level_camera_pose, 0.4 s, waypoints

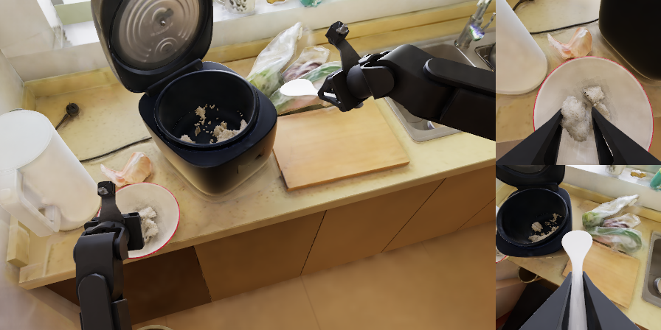R 152 495 504, -44 75 49, 77 3 64, 16. L -261 700 323, -9 76 65, 99 0 14, 41. Camera 773, 0 83 56, 100 0 0
R538624376456575549577503564016 L435675331491576565599500514041

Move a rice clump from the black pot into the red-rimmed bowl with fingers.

R538624376456575549577503564000 L435676331491576564599500513040
